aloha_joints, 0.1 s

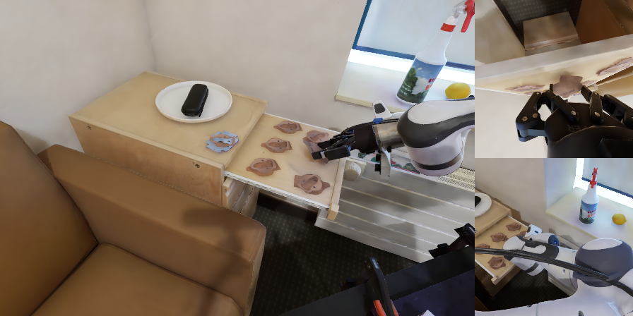R joints -79 86 49 -127 -39 177 -63, 552 33 -12, 42 68 -59, -72 65 24, 73. Camera 45 432 492, 70 -21 -68, -24 -97 5
[-1.381, 1.495, 0.851, -2.209, -0.675, 3.089, -1.094, 0.82]

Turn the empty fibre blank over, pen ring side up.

[-1.410, 1.487, 0.913, -2.210, -0.512, 2.981, -0.898, 0.63]
